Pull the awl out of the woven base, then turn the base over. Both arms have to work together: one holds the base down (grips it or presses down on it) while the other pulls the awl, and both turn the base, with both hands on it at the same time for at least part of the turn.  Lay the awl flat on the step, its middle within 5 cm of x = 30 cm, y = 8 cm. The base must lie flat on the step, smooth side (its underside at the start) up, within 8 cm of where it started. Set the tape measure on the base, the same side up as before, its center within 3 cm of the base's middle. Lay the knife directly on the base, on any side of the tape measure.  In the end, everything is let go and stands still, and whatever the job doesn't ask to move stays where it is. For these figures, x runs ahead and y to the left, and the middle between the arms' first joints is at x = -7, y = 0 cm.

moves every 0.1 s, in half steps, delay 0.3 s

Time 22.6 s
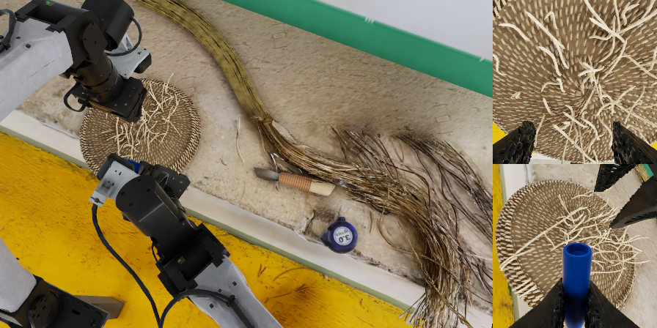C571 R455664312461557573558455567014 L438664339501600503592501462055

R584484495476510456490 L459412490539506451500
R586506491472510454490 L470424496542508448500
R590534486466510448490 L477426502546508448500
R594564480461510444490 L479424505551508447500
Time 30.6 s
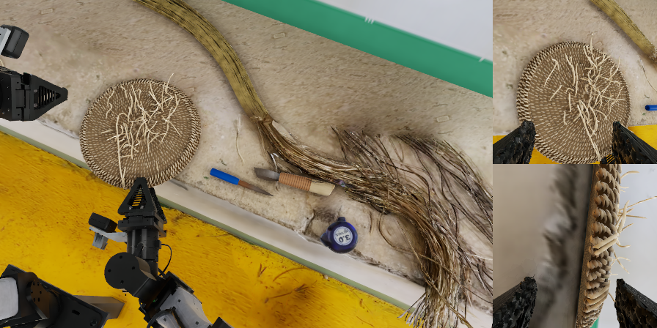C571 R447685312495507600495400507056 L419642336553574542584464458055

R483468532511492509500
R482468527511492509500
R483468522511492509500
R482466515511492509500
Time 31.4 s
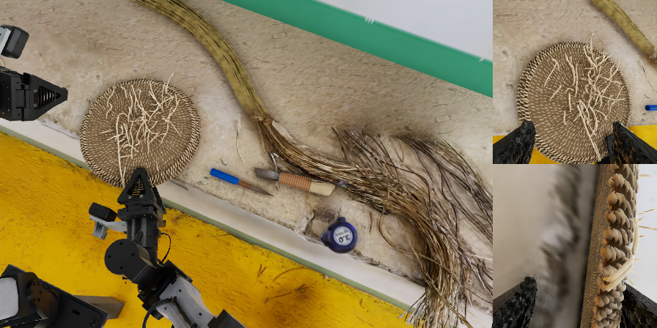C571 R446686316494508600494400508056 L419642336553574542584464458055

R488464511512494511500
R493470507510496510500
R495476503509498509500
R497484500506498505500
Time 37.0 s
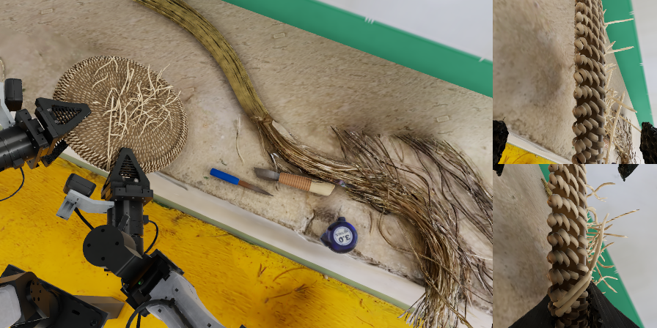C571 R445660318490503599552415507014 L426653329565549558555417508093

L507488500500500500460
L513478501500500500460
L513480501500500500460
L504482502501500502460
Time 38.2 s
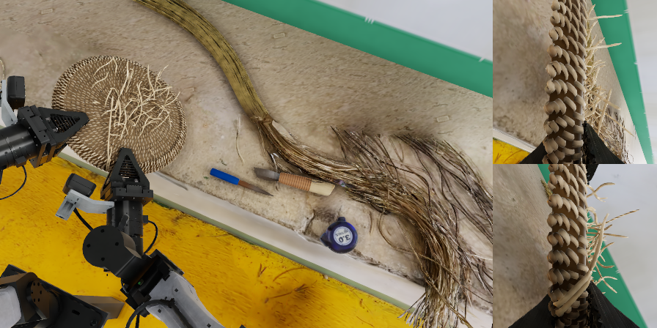C571 R445659318490502599556418507014 L429650329565550557555417509014

R494474499491496546490 L504448499494496558490
R489482495487496548490 L500458497493494559490
R487490495487494548490 L500468497493494559490
R487494495486494546490 L502476499490494559490
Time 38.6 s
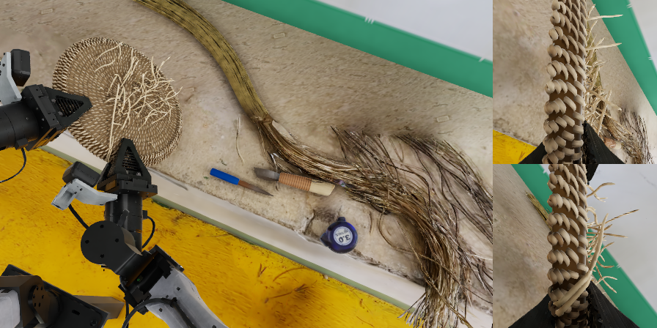C571 R448650319493498600575433504014 L435637330553563556574433506014

R487500495485494548490 L504482499490492559490
R485500496486492546490 L504484499490492559490
R484504494486492546490 L504488499490492559490
R481504494486490546490 L504490499491490557490
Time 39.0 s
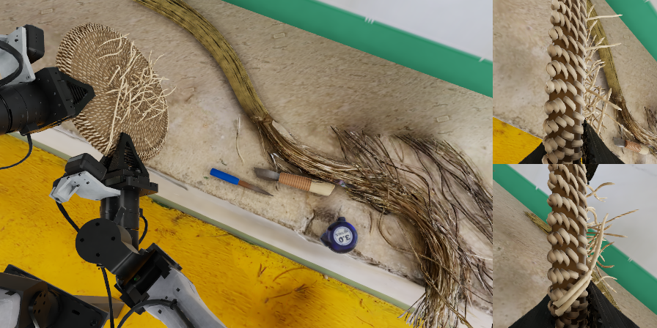C571 R448646319494497600590456504014 L439630331534576556589455506014

R480508492486490546490 L504496499491490557490
R477510492487490544490 L500502497489490554490
R477512492487490531490 L493504497491490543490
R475514493488488525490 L490506497492490537490
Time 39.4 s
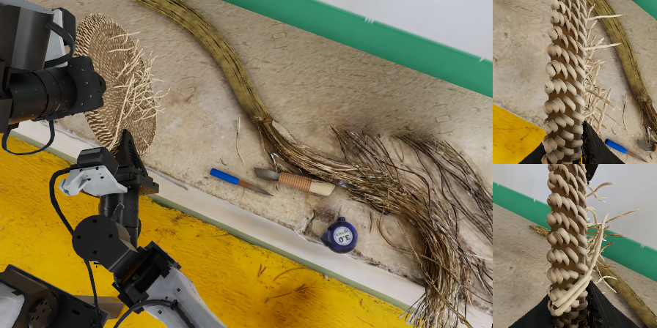C571 R449645320496498600598479504014 L444627331516582554597478506014

R476514490491488521490 L489508495494490533490
R476514490492490523490 L492508496493490535490
R477514492492490520490 L492508496493492532490
R476514490492490520490 L492510496493492532490
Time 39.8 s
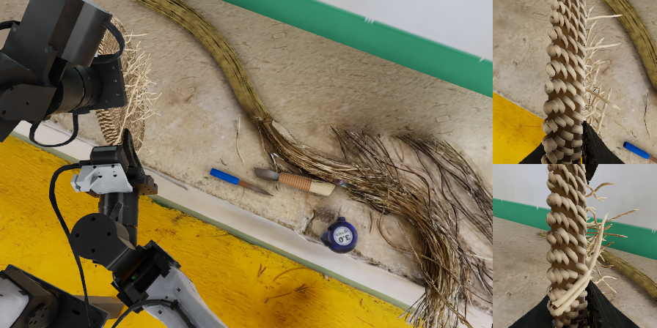C571 R449645320496499600600500504014 L448627332498585553600499506014

R476514490492490520490 L492512496493492532490
R476514490492490513490 L489510495494492526490
R476514490493490507490 L485510496494492519490
R476512490494490502490 L482508495495492513490
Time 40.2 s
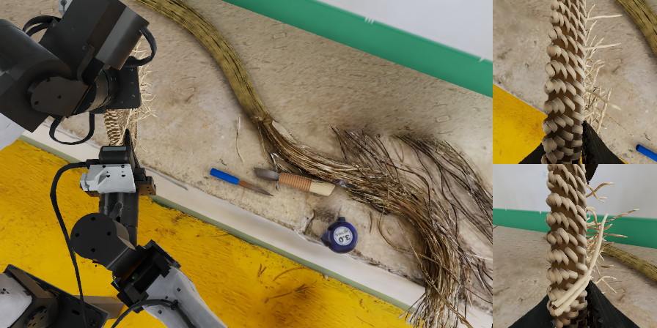C571 R449645320496499600599512504014 L450627332487584552599511506014

R477512492494490499490 L482508495495492511490
R479512491494490499490 L484506494495492511490
R479512491494492499490 L485506496495494511490
R481512491493492497490 L488506496496494508490
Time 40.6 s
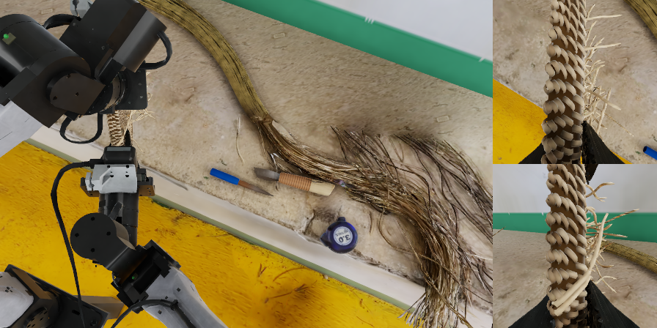C571 R449646320495499600599516505014 L450628332483584552599515507014

R484510492495494496490 L490504497497496507490
R488508494495496493490 L492502496
R492508496497498492490 L496500498
R495508496498498490490
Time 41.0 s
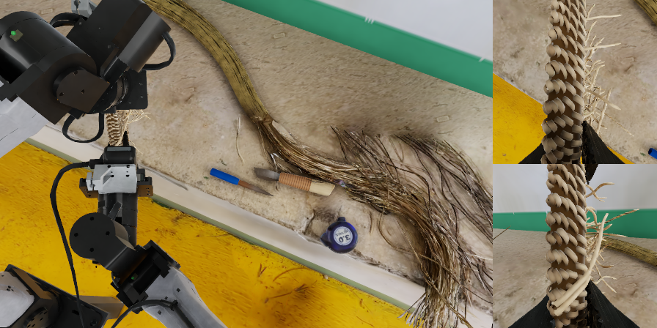C571 R447646320493500600598519507014 L449629332479584550598518509014

R496508498498498490490
R497510500498500490490
R497510500499500491490
R499510498499500491490
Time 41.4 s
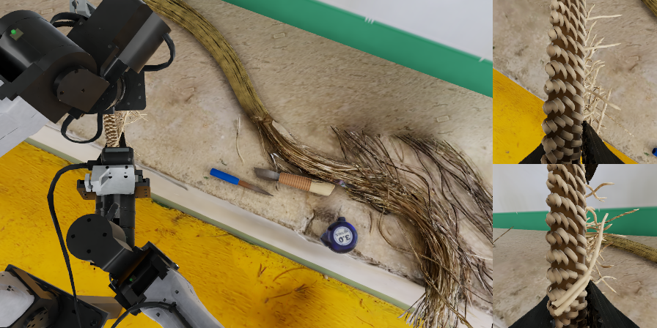C571 R447646319492500600598520508014 L448628331478584550598519510014

R499510498499500491490 L501502502500500500540
R499510498499500491490 L501502502500500500540
R499506498 L501502502500502500540
R509494506502502510490 L500498500500502497538
R515490511503504515490 L501496502502502496532
R519490513504506517490 L501496502502502496514
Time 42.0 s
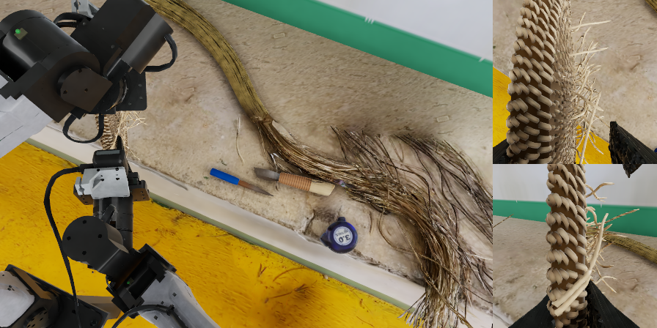C571 R444648317490504599599510510014 L448629331477584549597521510057

R514490510503504515490 L501496502
R512490506505504514490 L501496502
R512490506504504512490
R512492506504504509490 L504488495503502498500
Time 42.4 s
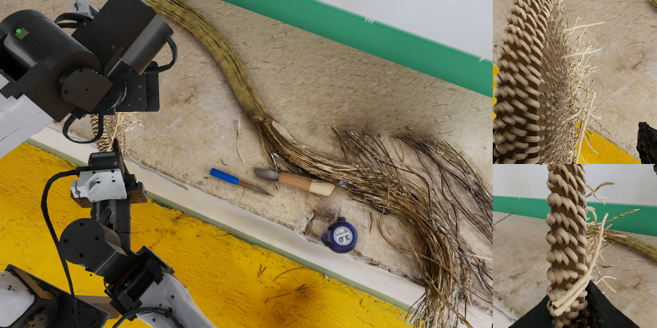C571 R444648317489504599599511511014 L448629331477584549597521510089

R509496506503504505490 L504480488506502498500
R508500504 L512458472514504500500
R504504502 L519438457523506501500
R503506500 L514440461521504502500
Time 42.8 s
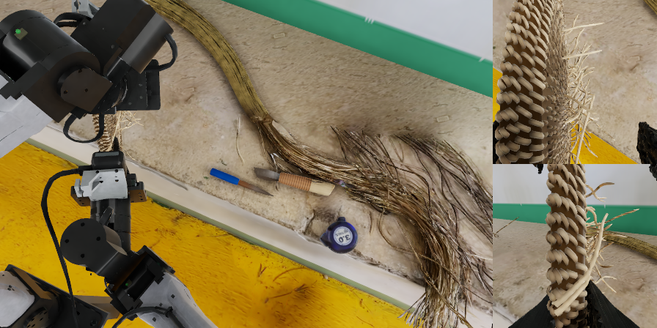C571 R444647318489502599598516510014 L449628331478584550598520510089

R502508499498500501490 L521448461520504503500
R502510499496500505490 L531460461515506504500
R502510499497500507490 L533472464512506504500
R502512503494500519490 L541480464510510503500
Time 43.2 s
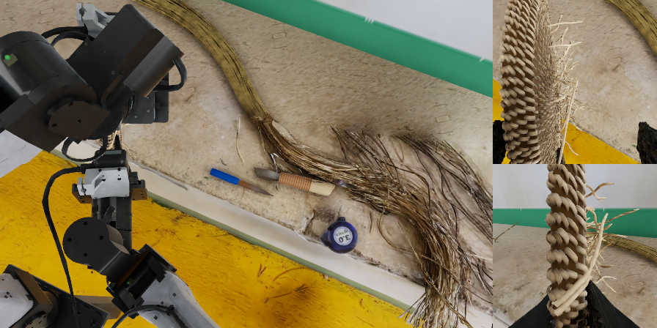C571 R445646318490501599598517510014 L454621326483579559598517505089

R502514506492500530490 L547488467507510503500
R502516506491500529490 L543490470505510504500
R502518510489500532490 L553498470504512502500
R503520515485500535490 L559508473502512506500
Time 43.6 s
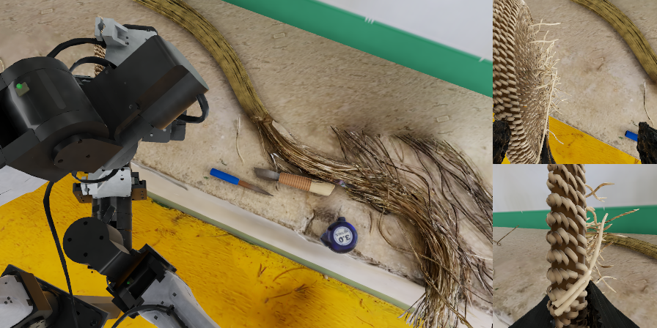C571 R445646318490500599596526510014 L463619319490576564598517496089

R502520513485500530490 L553512478502510506500
R500520517483500532490 L559514476501512504500
R498520521481500535490 L563514475500514503500
R497520520482498530490 L559510480501512502500
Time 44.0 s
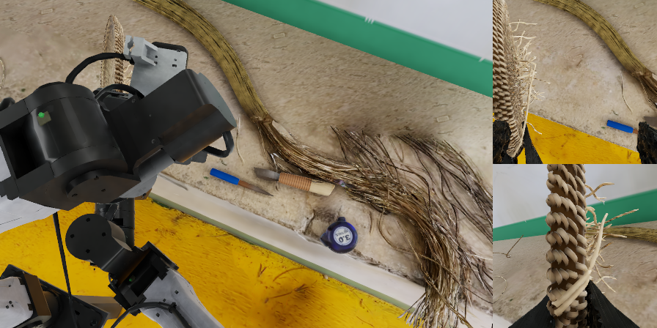C571 R446647319491501600591541508014 L471619314496575566598516487089

R498528521479498529490 L570518478498516501500
R499540523476498529490 L575524474497518500500
R495542521477496523490 L570522478497516500500
R493544522475498527490 L576528473494520499500
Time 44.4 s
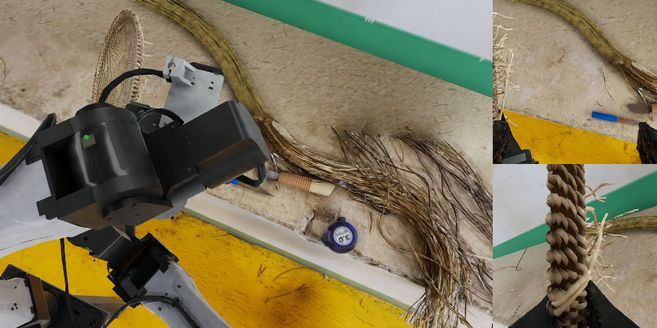C571 R448646322493504600580560503014 L480621309501576565596518478089

R494554523474498528490 L581534470491524501500
R492560520475498523490 L572530474491522501500
R494576523473498524490 L576538469488524501500
R496590525468500525490 L579544466487526502500
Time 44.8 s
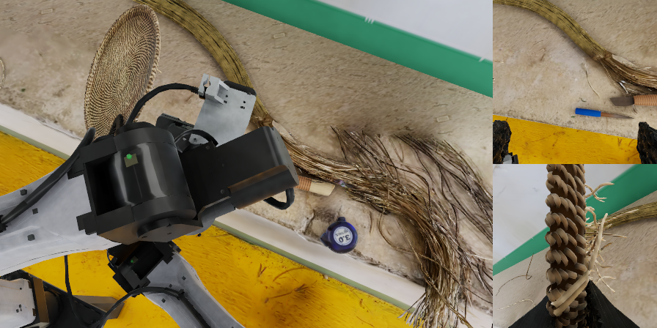C571 R449643326493509599567574498014 L489625305506577564594518469089

R495594521469498519490 L571538469488522501500
R497592520469500522490 L576544466487524502500
R497590520470502526490 L577550463485526503500
R495582518473502521490 L570542468487524502500
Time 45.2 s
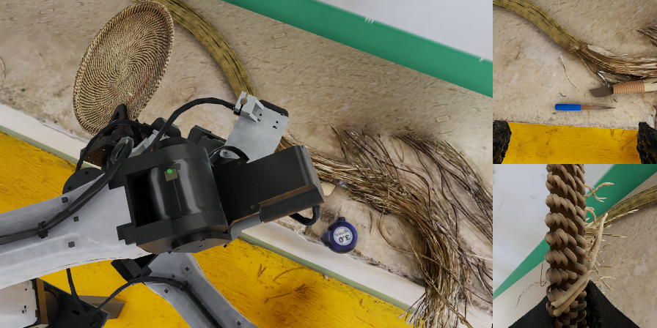C571 R449645330493514599553585492014 L498630301512580559589517459089

R497584517473502524490 L572550464484526502500
R499590516472504527490 L576554461482526503500
R498588514475504523490 L569548466484524502500
R498592511474504526490 L571556462482526503500
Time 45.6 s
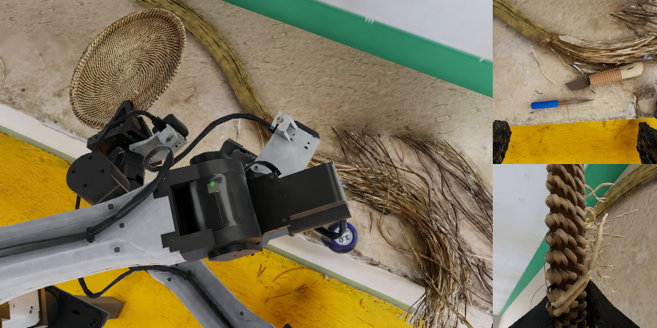C571 R449648333492519598538591485014 L506636296516584552584516449089

R500598510475506527490 L572562459481528504500
R497590507477506523490 L565552464482524503500
R498592504479506522490 L567558460481526504500
R498590501480506524490 L568562457479526505500
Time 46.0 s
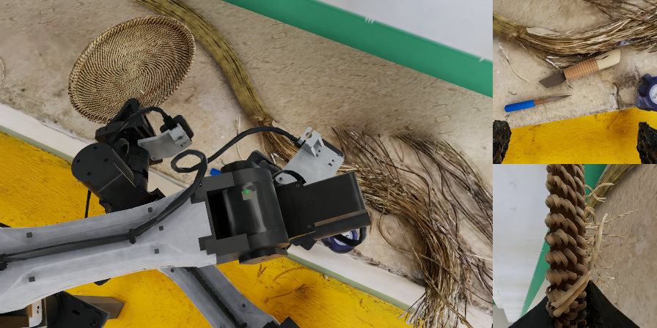C571 R449653335492524597521595478014 L514643292519588544578513439089

R497584500482504520490 L563556461482524503500
R497584500485502510490 L557558460482524505500
R499586498486500500490 L550554463483522504500
R499586498487500495490 L547548467483520504500
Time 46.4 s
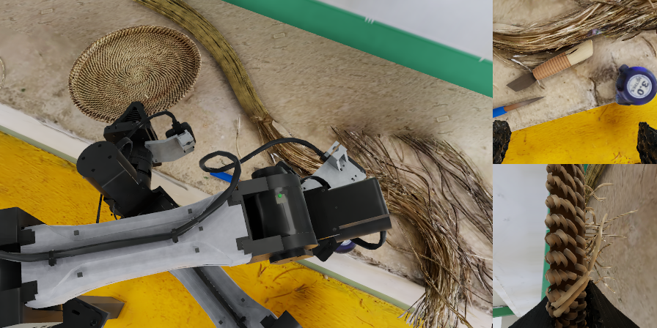C571 R449657336492526596504596474014 L522650288522591535571510431089

R499584498488498494490 L540546470485518503500
R499580498490498492490 L534540471486516505500
R500578497490498492490 L529536472488514504500
R500578497490498492490 L529532475490512502500
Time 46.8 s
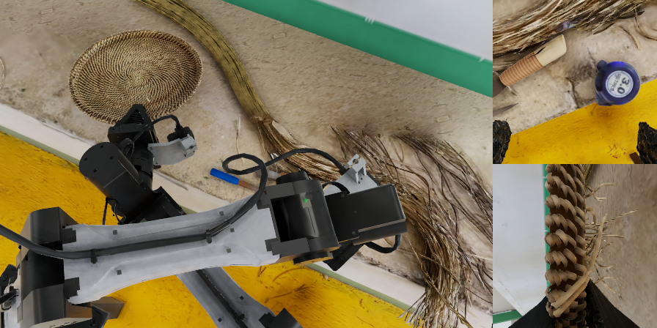C571 R449660336492528596501596472014 L527656285522593528566507425089

R500584497490498492490 L522534475489512505500
R500590497489498491490 L523536477491512504500
R500594497489498491490 L521536478489512505500
R502594496489498491490 L518534477491510504500
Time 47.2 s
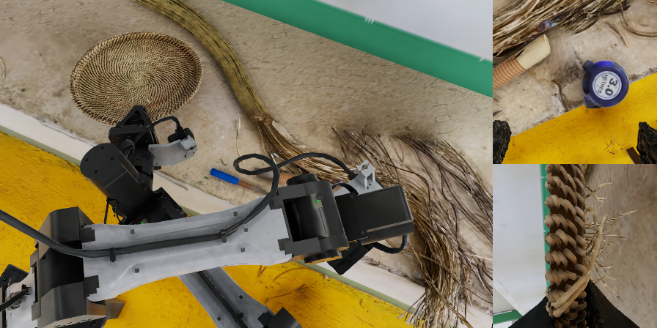C571 R449660336491527596500596472014 L530658284523594524563505422089

R502588496489498491490 L518528480491508504500
R502580496490498490490 L513524481493506505500
R500572497491498491490 L513522484495506503500
R500572497491498491490 L506524484495506506500
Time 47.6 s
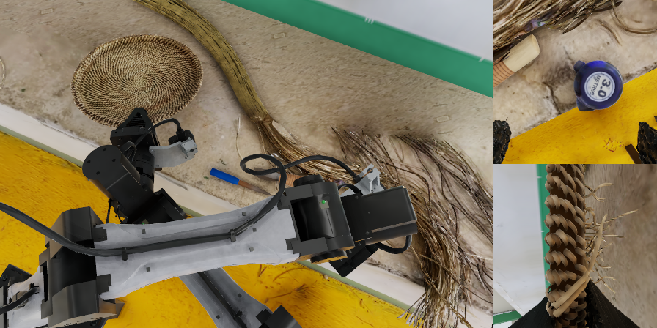C571 R449663336492528596500596472014 L531660283523595522561503421089

R502574496490498490490 L506524484495506506500
R502574496490498490490 L505524487495506506500
R502570496490498490490 L502522486495504506500
R502550496491498491490 L498516490496504505500
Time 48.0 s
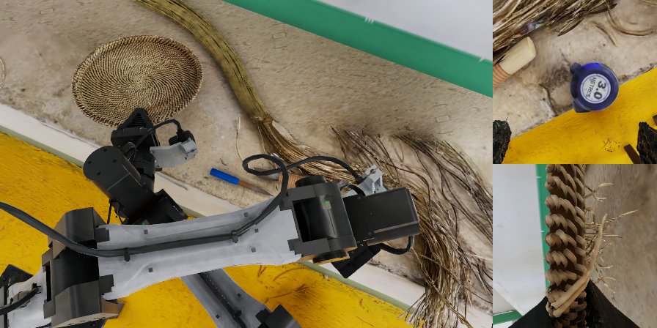C571 R449664336491527596500596472014 L533660282524595521560502420089

R500522497495498496490 L495506493
R500494500 L496500498
R502494499 L496498501
R502494499 L496498501
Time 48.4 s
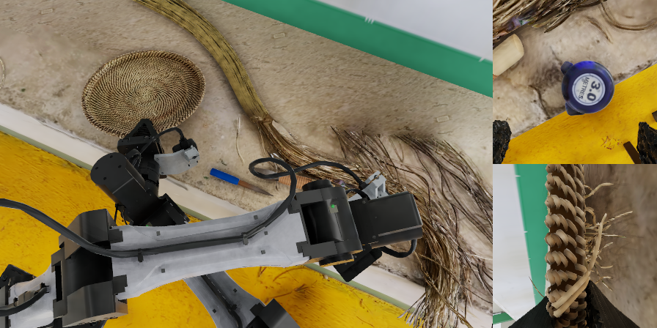C571 R449673336492532595503595469014 L534663281523595519558502419089

R502494499
R502496499
R502494499
R502494499
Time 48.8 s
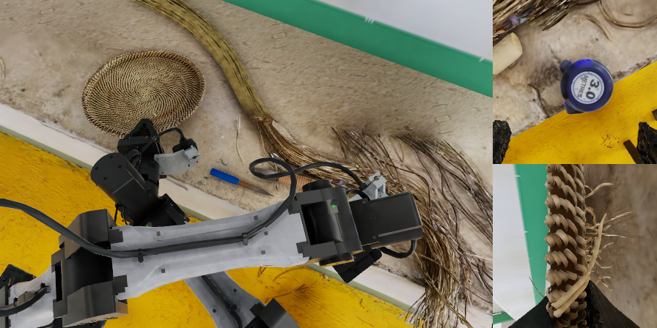C571 R449673336492532595503595469014 L533663281523596518558502418089

R502496499
R502496499
R502496499
R502494499
R502496499
R502496499
R502496499
R502496499
R502496499
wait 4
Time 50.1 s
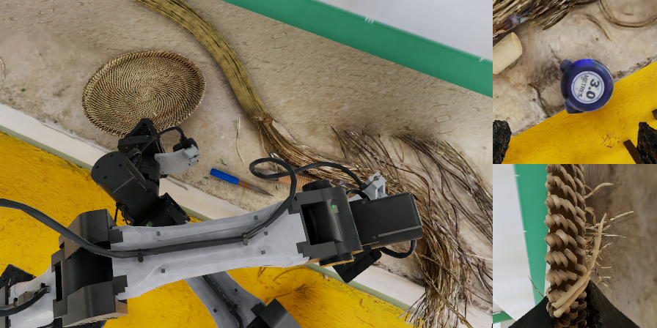C571 R449673336491532594503595468014 L533663281523596518558502418089

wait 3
R499506496501500494523 L503504500
R500516493502498489523 L507512500
R499520491502496486518 L512528496
R496514491505496487500 L519540496
R493500493509496489500 L527554496
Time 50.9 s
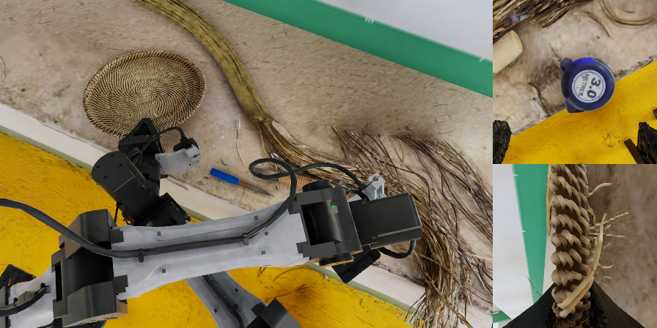C571 R450675335492534594507594466036 L533664280522596518558502418089

R489492495513494491500 L534562496
R489488498514494492500 L536576499
R490492497514496492500 L536586502
R492490479514496492500 L533590506
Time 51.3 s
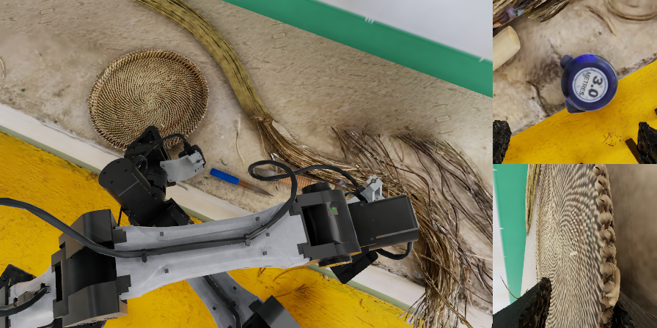C571 R452682333493538592517591463036 L533666280522596518558502418089

R494488460511496492500 L532588507
R495486447511498492500 L530574508
R489484449510498493500 L527564508
R486482456512498496500 L523554508
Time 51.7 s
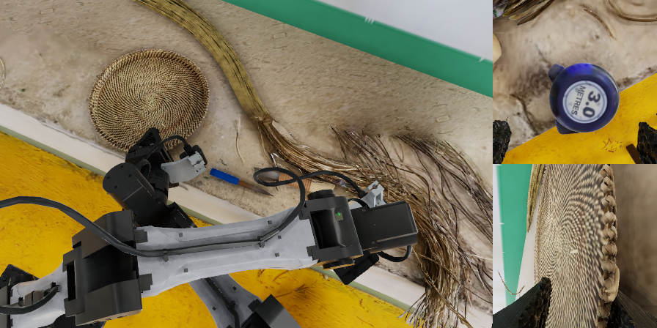C571 R453682331492536593523591466036 L536675280521596518557502418089

R487482475512500499500 L520544508
R492482481511502502500 L515540507
R492482486511504502500 L512540506
R495484482511504502500 L512540506
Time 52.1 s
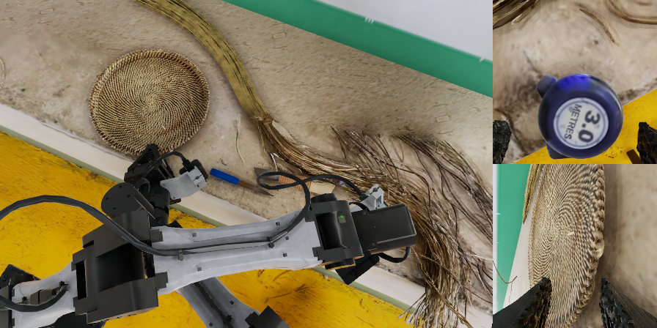C571 R453682323491537593529590467036 L537678281522596518557502418089

R491482480511502502500 L512540506
R489482478511502502500 L509536506
R491482480511502502500 L506520505
R492482486510502503500 L507500503
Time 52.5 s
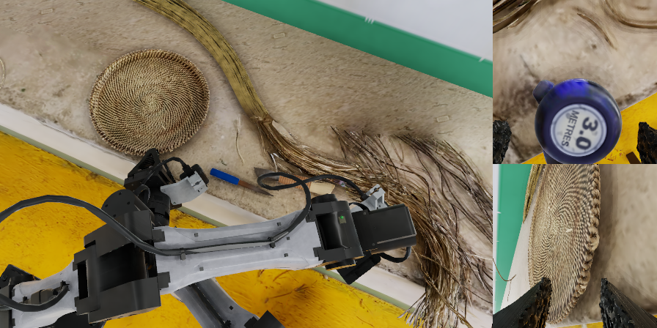C571 R453681321492536593530590467036 L538681281522596518557502418089

R491484491510502503500 L506496501
R492486496510504503500
R492488499510504503500
R490490497508504504500
